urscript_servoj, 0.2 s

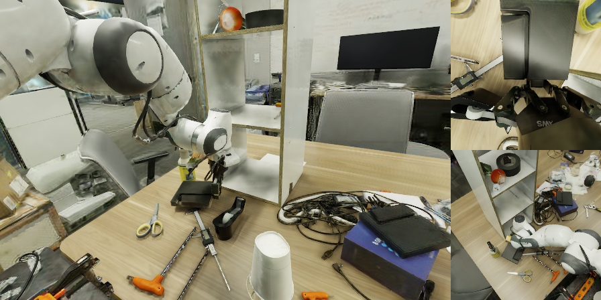R joints 8 65 2 -77 8 142 68, 692 142 40, -5 11 -99, 91 43 0, 37. Camera 118 -332 563, 74 54 -41, 56 -83 -7
servoj([0.1451, 1.1387, 0.0370, -1.3442, 0.1371, 2.4778, 1.1834])
rq_move(137)

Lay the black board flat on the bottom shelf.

servoj([0.1698, 0.9601, 0.0339, -1.5207, 0.1352, 2.4704, 1.2098])
rq_move(255)
